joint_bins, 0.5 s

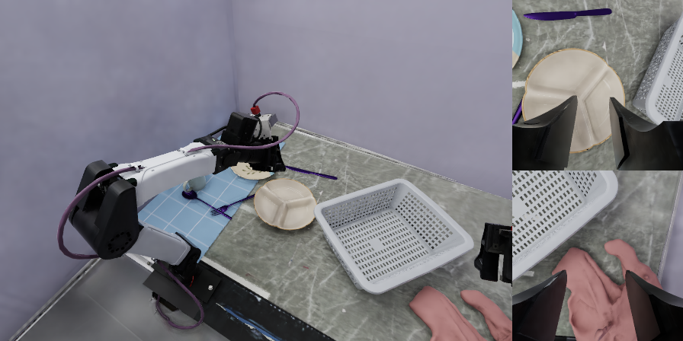R joints -5 59 65 -51 -4 -18, 267 -325 233, 71 1 -70, 19 -97 18, 63. L joints -9 71 52 -14 14 -21, 351 192 186, 76 -38 -52, -15 -89 43, 35. Camera -120 6 703, 60 33 -73, 48 -88 -1

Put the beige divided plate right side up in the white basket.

124 189 159 127 97 97 183 148 122 111 115 147 105 102
